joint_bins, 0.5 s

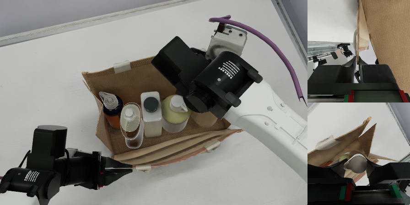R joints 31 108 109 -76 37 63, 374 -171 214, 47 -42 -78, -62 -79 5, 62. L joints -21 93 57 -32 42 -96, 263 53 130, 0 -73 -69, 92 -27 29, 5. Camera 163 4 818, 33 -8 -94, -25 -97 -1

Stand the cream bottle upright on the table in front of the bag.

139 115 156 103 129 117 61 128 128 128 128 128 128 2
